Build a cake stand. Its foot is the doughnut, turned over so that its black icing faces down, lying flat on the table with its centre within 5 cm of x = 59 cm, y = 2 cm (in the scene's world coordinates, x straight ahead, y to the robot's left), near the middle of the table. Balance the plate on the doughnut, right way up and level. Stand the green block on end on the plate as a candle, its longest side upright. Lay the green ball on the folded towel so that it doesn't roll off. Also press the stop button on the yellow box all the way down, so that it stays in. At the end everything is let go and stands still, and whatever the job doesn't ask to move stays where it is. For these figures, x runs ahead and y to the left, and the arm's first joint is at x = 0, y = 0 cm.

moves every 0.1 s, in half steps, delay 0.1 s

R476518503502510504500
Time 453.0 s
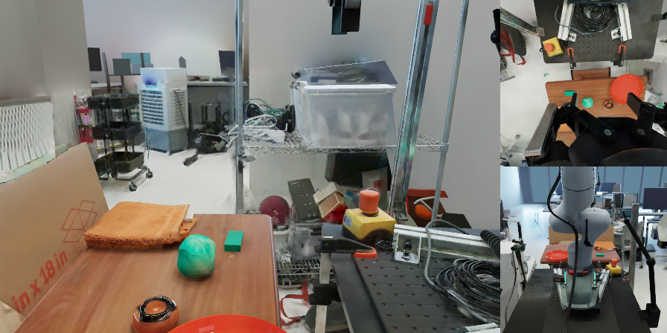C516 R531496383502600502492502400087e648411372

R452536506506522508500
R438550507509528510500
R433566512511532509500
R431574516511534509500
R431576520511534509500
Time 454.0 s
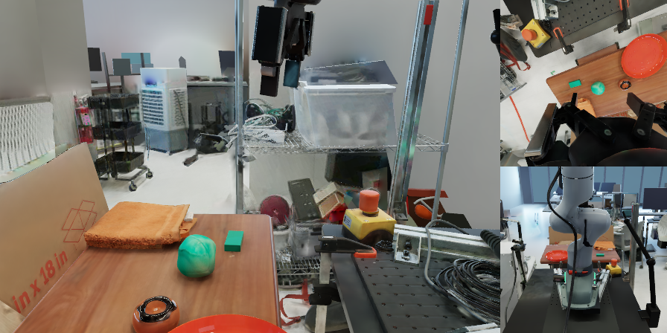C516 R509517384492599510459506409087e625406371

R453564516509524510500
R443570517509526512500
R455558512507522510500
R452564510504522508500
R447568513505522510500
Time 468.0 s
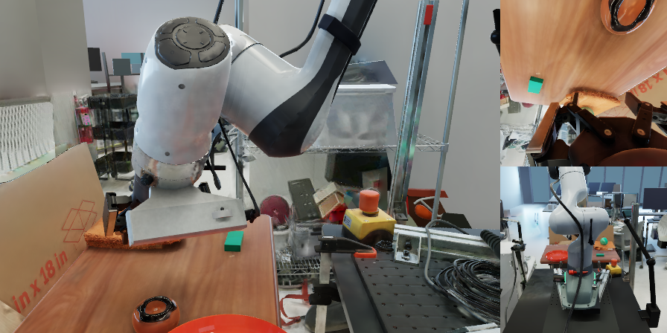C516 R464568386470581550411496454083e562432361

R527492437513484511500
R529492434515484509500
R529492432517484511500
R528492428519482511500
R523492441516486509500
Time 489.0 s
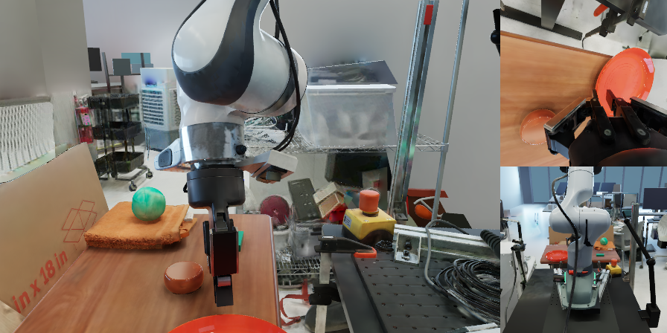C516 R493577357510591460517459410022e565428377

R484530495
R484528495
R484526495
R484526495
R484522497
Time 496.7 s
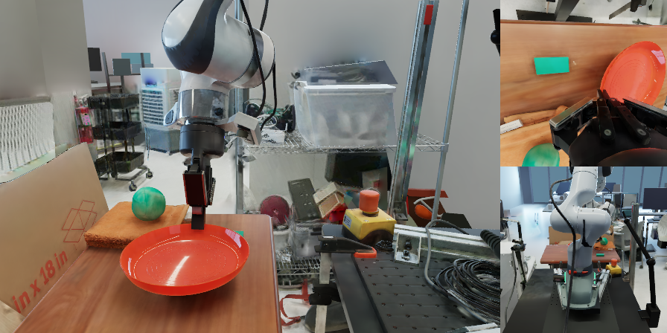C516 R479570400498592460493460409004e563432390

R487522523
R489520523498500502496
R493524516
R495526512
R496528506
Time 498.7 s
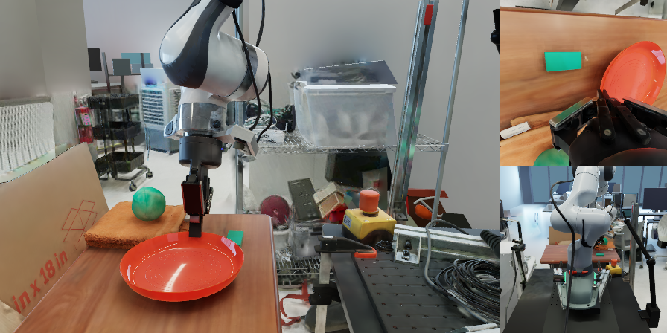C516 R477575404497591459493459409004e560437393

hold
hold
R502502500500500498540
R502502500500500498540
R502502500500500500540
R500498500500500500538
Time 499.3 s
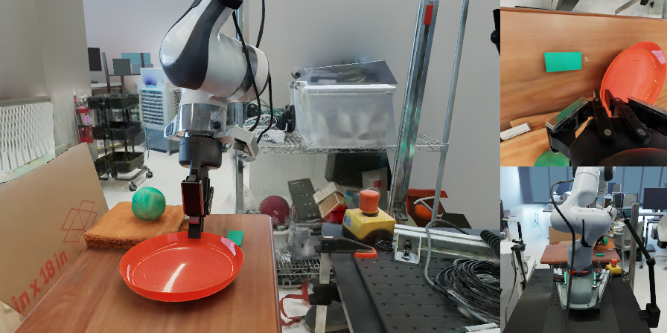C516 R478576404498591459493459409025e560437393

R500496500500500500529
R500494498500500500520
R500494498500500500510
R500494498
R500494498
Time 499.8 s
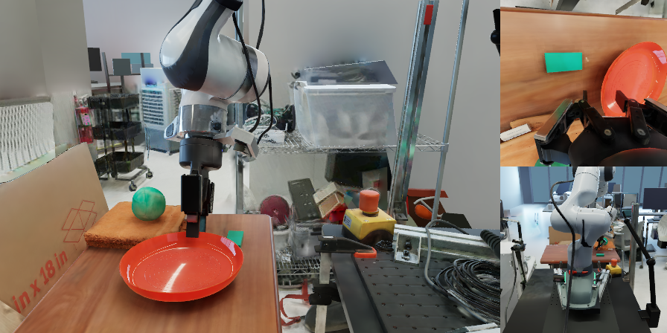C516 R478576404498591459493459409054e560436393

R500496498
R500496498
R502496500
R502496500
R502496500
hold
R505470514500506496500
R509444528498512494500
R516440535495522488500
R522444535491530484500
R528466529489538479500
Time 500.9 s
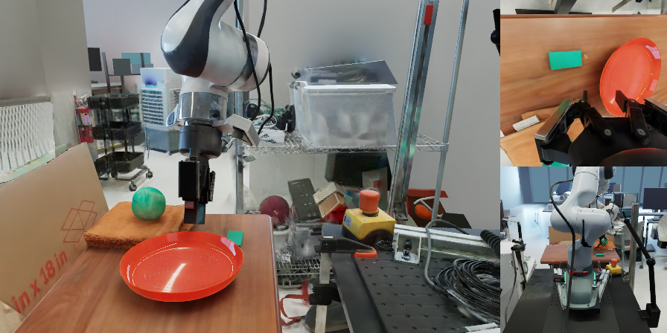C516 R477569408496591459484459410054e562434393

R531486522487544475500
R531500518487546473500
R529504517487548473500
R527506515485548473500
R527508517485548473500
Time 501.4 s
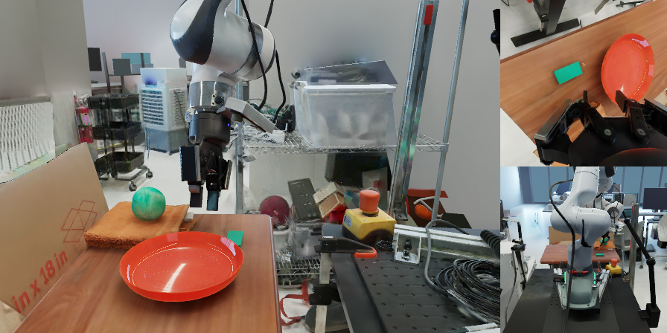C516 R481566412496589454454458422054e564433394

R529510517484548471500
R529512519484550469500
R527514519484548469500
R525514519484548469500
R525514519484548469500
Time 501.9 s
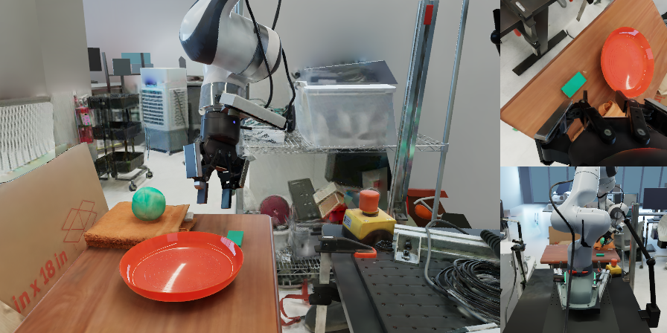C516 R485566416495586449427462443054e564433396

R523514519484548467500
R521514519484546467500
R519514521484546467500
R517514521484546467500
R517514521484546465500
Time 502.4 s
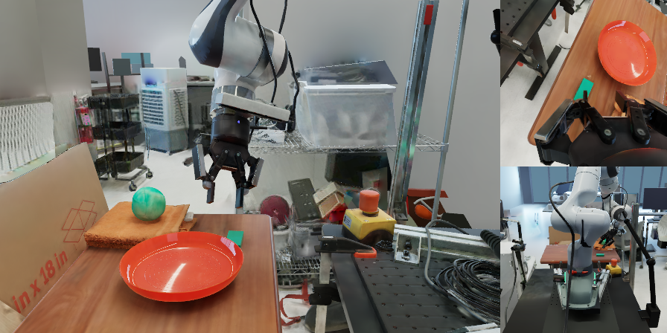C516 R490567419495583444408474471054e564434398

R513512517487532475500
R511512515487530475500
R511512515487528475500
R509512514489528477500
R511512515489528475500
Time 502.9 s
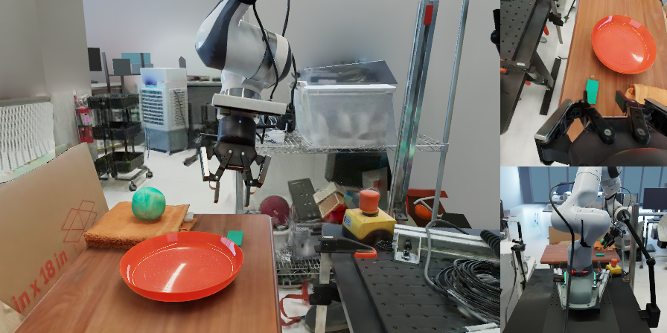C516 R492567421495580440401487492054e564436400

R511512515487530475500
R511512513489526477500
R509512514489520481500
R505512510491512486500
R502510506493508490500
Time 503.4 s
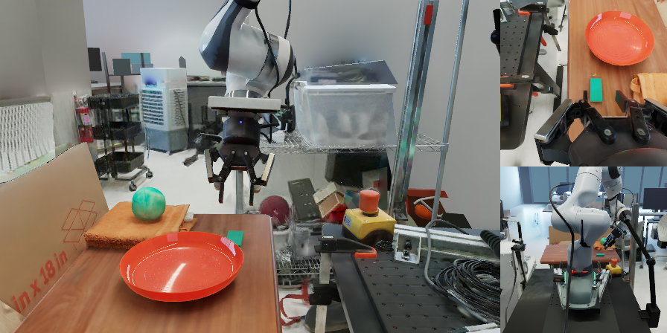C516 R494568423494578438400497506054e563437401

R500510504496504494500
R500510504496502494500
R500510504496502494500
R500508504496502496500
R502508504
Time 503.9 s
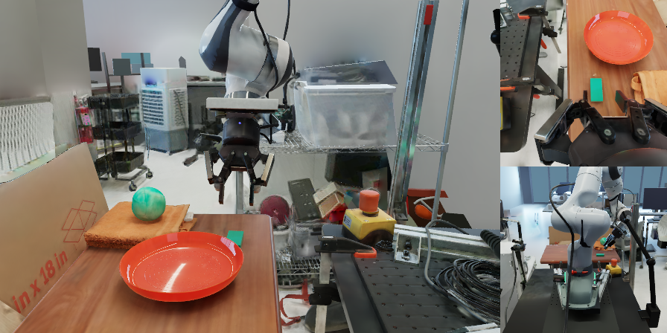C516 R494569423495577436400500508054e563438402

R502504504
hold
hold
R498496498
R498498496
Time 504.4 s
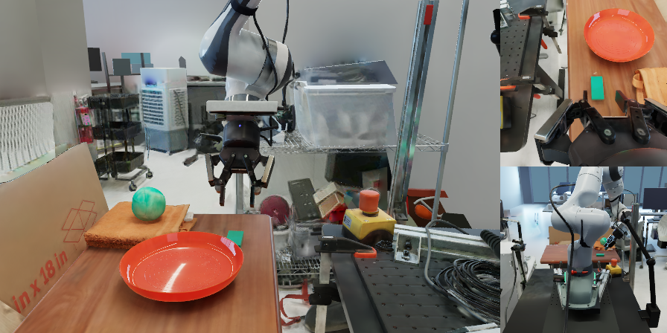C516 R494569424495577436400500508054e562439403

R500498496
R500498496
R500498496
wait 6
R501520490
R501538482
R501550476
R501558482
R499558488
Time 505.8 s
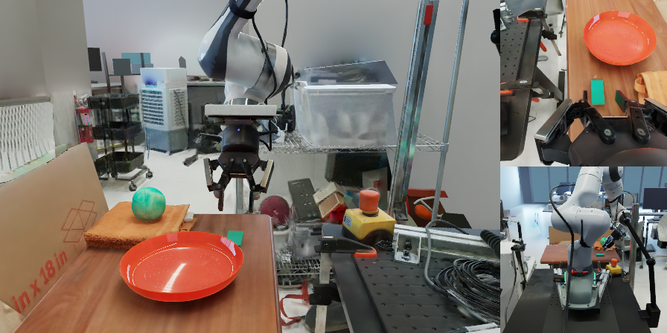C516 R494573420495575434400501508054e561440403

R500552494
R500542498
R498536502504498504500
R498534504506498504500
R498536504506498504500
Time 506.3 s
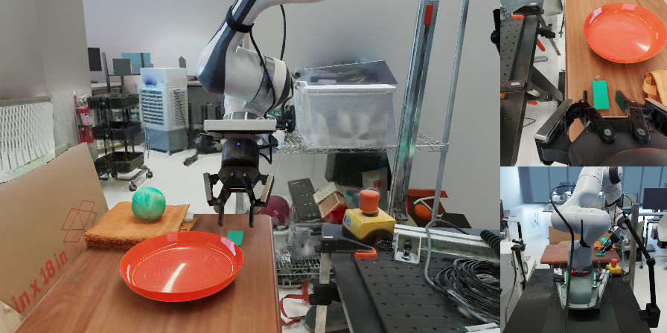C516 R494578418496575434400502509054e559443403

R498532504506498504500
R498532504504496504500
R498532504504496504500
R498528506504496504500
R496524508504498504500
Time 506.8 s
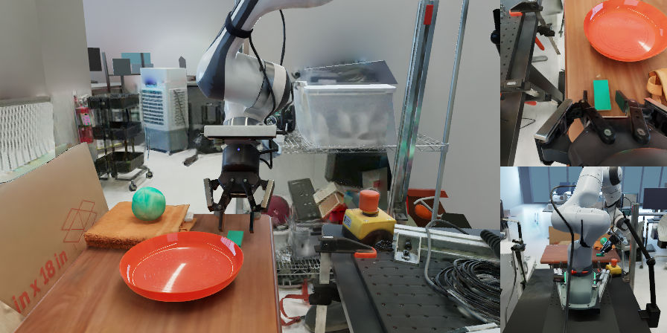C516 R494580417496575434400502509054e558444403

R495520510506498504500
R495518510506498504500
R495518510506498504500
R494518508504498504500
R496516506
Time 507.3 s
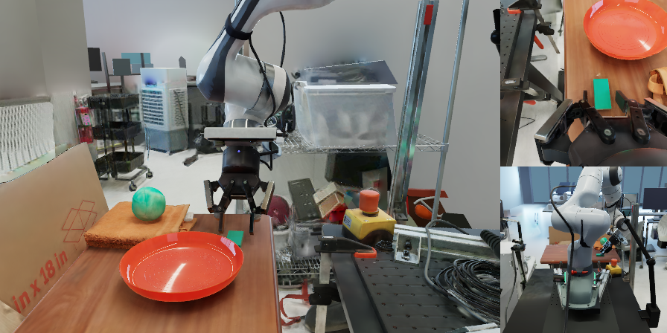C516 R494581418495576435400502509054e558445403

R498512504
R498508504
R496502502
R496500502
hold
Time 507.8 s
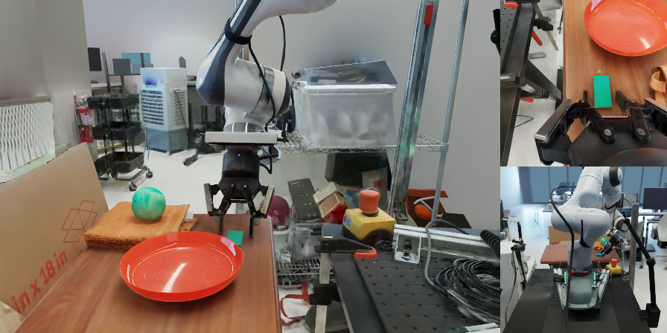C516 R494583418495577436400501508054e558445403

hold
hold
hold
hold
R502498498500500500460
R502498500500500500460
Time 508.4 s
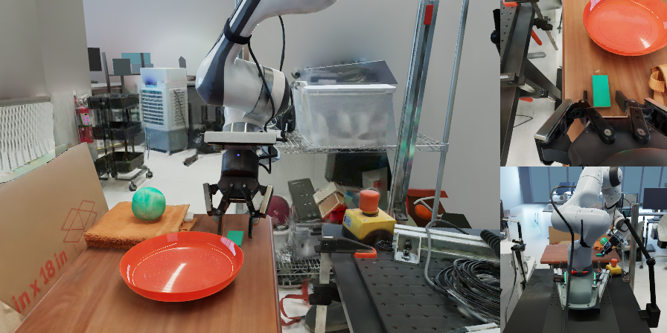C516 R494583419495577436400500508050e557446403

R502498500500500500460
R502498500500500500460
R502498498500500500469
R502498500500500500471
R502498500500500500471
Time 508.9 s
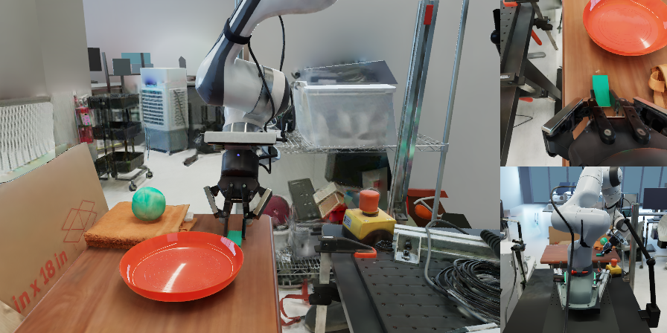C516 R493583418495577436400500508029e558444402

R502498498500500500471
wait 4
R500458496504500500490
R496418494508500500490
R491396488520500499490
R491384482532500494490
R493398474544500492490
R492414466552500491490
R492428462556500491490
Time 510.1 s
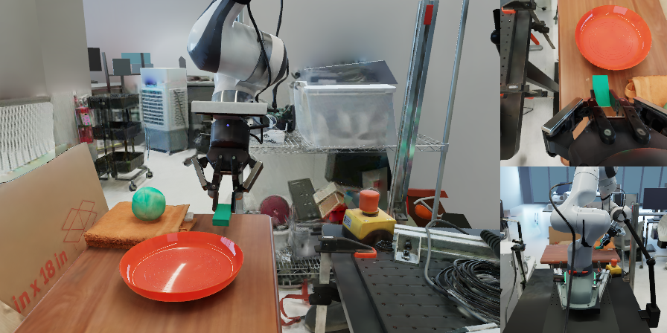C516 R487566416495587450400499508029e564433393

R492436464558500491490
R492438470558500493490
R491438476558500495490
R487436479558502495490
R485436481558502495490
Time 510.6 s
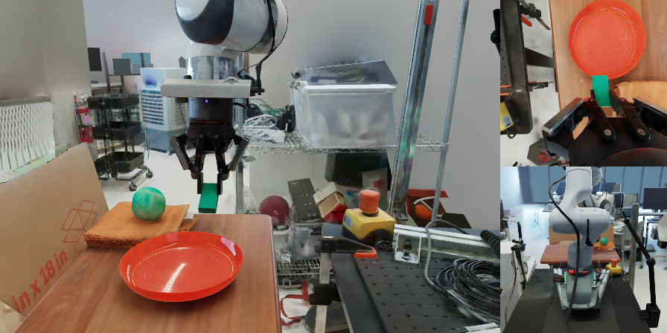C516 R483556409500599485400501507029e571423377

R481436479558502497490
R479438479558502499490
R481454475558500501490
R480470471556496501490
R486496461556492503490
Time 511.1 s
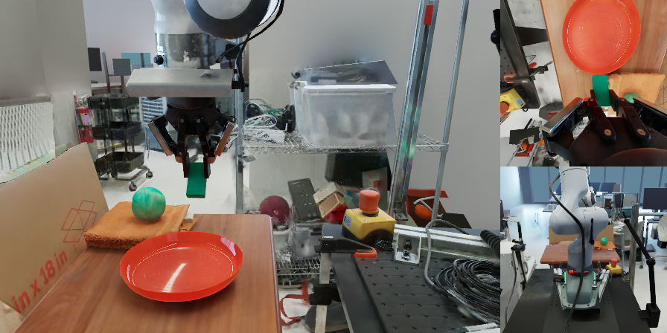C516 R479546402502598520400501506029e575421365

R488518457556490505490
R488538453558488505490
R485552451558486505490
R482540471544490506490
R479536477542490506490
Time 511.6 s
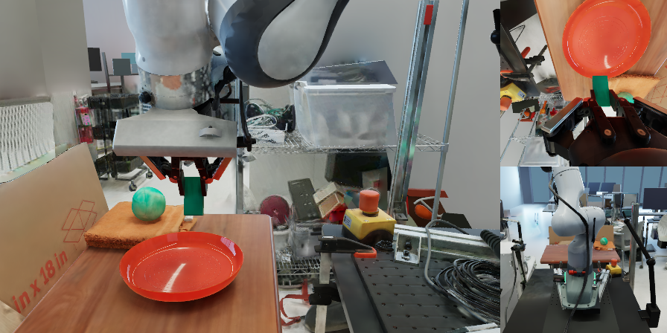C516 R480553390499587550400500499029e575424351

R475526483540490504490
R469520484538490504490
R469510490530492504490
R472506491530494502490
R474500497528494503490
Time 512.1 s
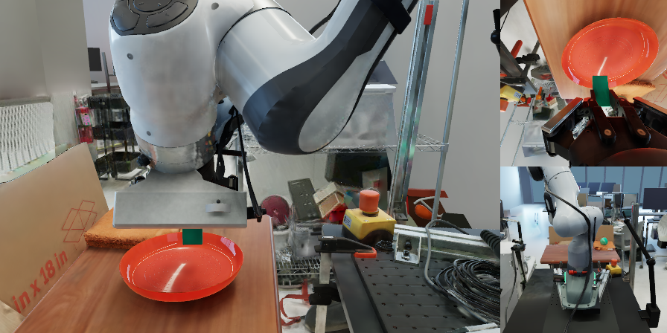C516 R479560384496578563400499494029e572431339

R476498497528494503490
R478498495526496503490
R480496495524496503490
R478492499522496503490
R478492499520496503490
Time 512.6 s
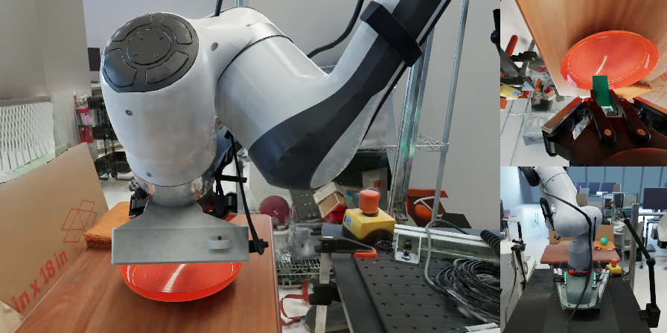C516 R479562381494572570400500492029e571436333

R478492499520496501490
R480492499520496501490
R480490501518498501490
R480488503516498503490
R480486505512498503490
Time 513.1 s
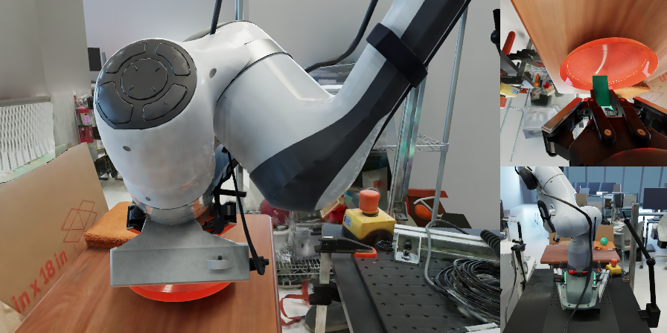C516 R478563380494568573400501491029e571439330

R482484505512498503490
R482484507510498501490
R482484505510498501490
R484488505508498502490
R490492503
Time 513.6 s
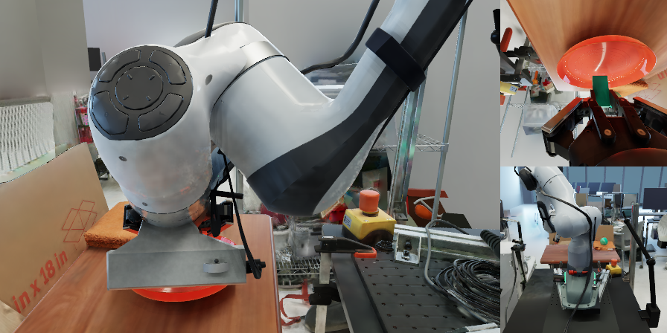C516 R477562381493565575400500490029e571440329

R496498502
hold
hold
hold
hold
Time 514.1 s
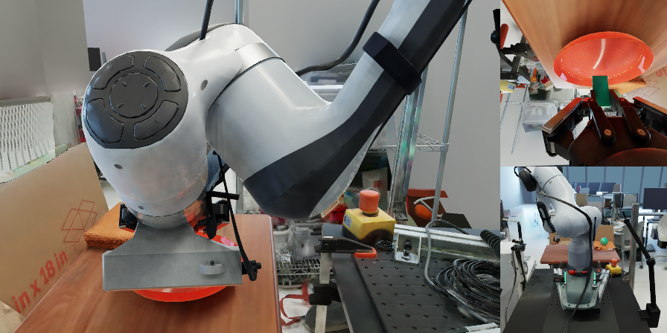C516 R476562381492564577401500490029e570441329

hold
R502510500
R502516500
R502522500
R502526498
R500530496
R498530496
R494526496
R494524496
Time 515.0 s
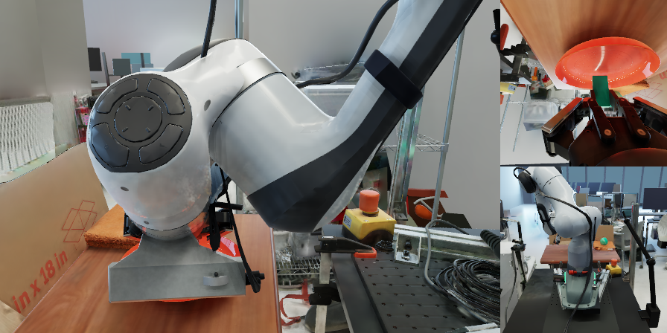C516 R477565382493562578400501490029e570443328

R492522494
R494520494
R494518494494500502490
R494516494494500502490
R494516494494500502490
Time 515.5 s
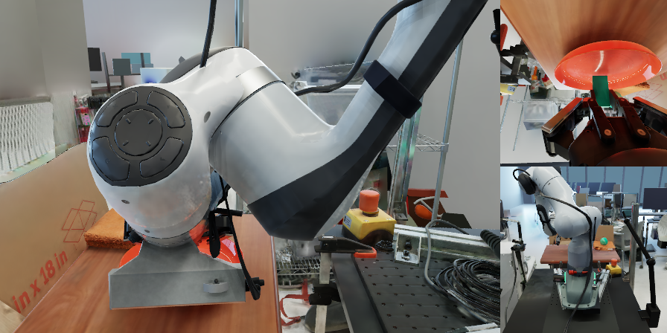C516 R477566382493562578400501490029e569444327

R494516494494500502490
R496514496494500500490
R498510498
R498506500
hold
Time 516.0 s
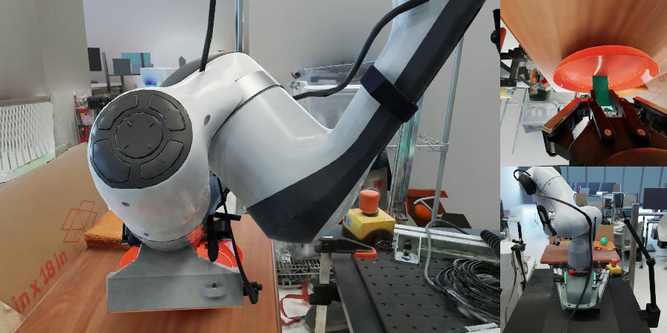C516 R476567381492563577401500490029e568445328

hold
R502500496
R504500496
hold
hold
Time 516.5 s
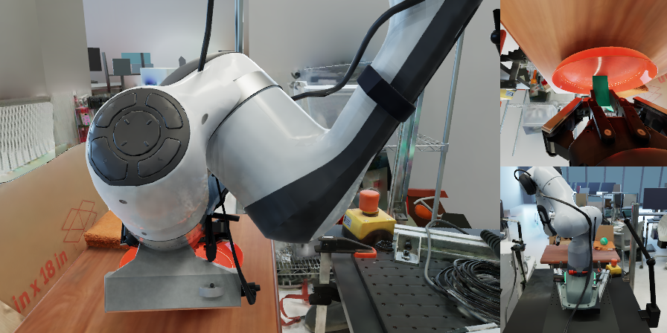C516 R476568381492564577400499490029e568445328

hold
hold
R502498502500498500527
R502498502500500500527
R502498502500500500527
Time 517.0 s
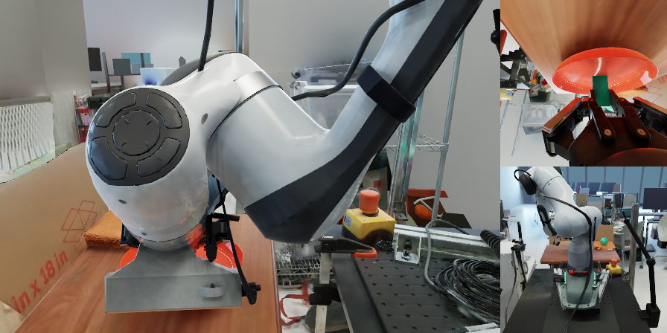C516 R476568381492564576400500490037e568445328

R502498502500500500519
R502498502500500500510
hold
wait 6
R515474483498500500500
R527448471494502498500
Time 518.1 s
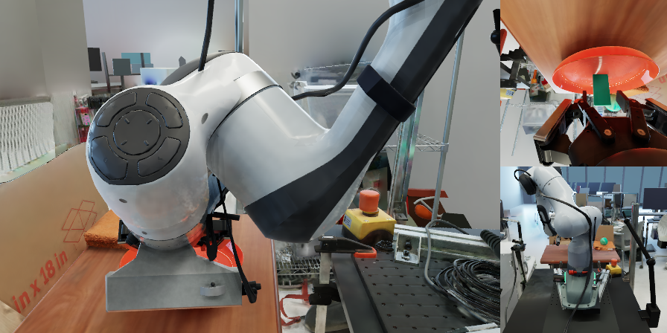C516 R476567381492564577400500490056e569443329

R551438479486504495500
R576436496480508491500
R571450508482508491500
R579464526479510489500
R584476538477510489500
